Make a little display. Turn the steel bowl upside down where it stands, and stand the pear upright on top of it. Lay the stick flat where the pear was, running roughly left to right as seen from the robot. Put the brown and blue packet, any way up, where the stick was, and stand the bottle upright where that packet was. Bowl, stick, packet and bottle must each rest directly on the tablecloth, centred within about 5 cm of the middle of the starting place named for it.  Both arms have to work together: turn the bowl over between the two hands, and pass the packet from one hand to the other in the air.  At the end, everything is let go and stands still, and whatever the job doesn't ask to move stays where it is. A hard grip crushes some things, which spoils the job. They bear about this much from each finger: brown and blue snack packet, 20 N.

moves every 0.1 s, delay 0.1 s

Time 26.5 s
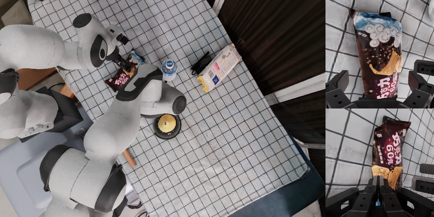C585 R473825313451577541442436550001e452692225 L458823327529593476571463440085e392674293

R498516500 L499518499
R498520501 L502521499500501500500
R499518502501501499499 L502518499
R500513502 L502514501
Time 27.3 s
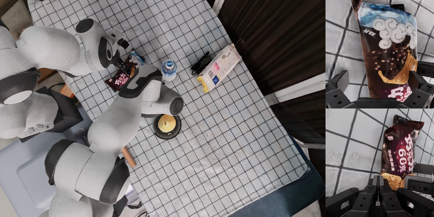C585 R471833313451576542442436549001e453696228 L457833326529593476570462439085e403678296

R493502508 L501505501
R493502508 L501504500
R495502506 L502501500
R498502504 L502499500
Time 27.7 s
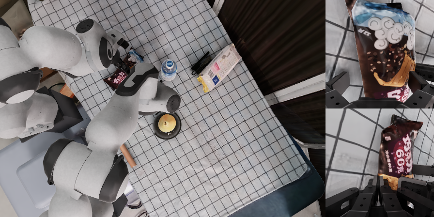C585 R469833315451577542441436549001e453696229 L457834326529593476570462439085e403679296

R500502502 L501492500498500499500
L500486500497500498500
L500482500496500496500
L500482499495500495500
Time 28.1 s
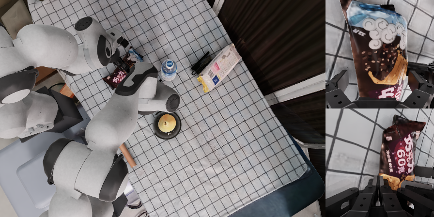C585 R468833316451577542441436549001e452696229 L458832326530592474570460440085e401678296

L500484498493501492500
L501483499491501490500
L501485499490500489500
L502488498490500489500
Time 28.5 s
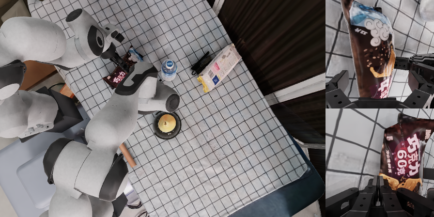C585 R468834316451577542442436550001e452697230 L458825326540585466564448444085e394675296

L503492497490500488491
L503494499490500488491
L503498499491500490482
L503500498492501492488
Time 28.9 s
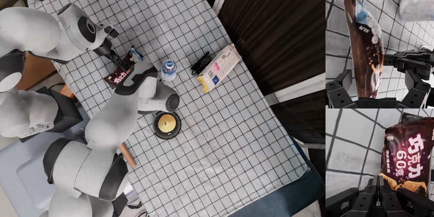C585 R468834316452577542442436550001e452697230 L459820325553572455554430453076e393675300

L504505498494501493491
L504509499495500494500
L504512499496500495489
L504511497497500496489
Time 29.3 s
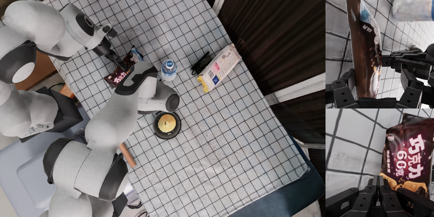C585 R468834316452577542442436550001e452697230 L460823324561560448545420461063e398679306

L504509498497500497484
L504508498498500498492
L503505499498500499476
R500499499 L502503500499500499482
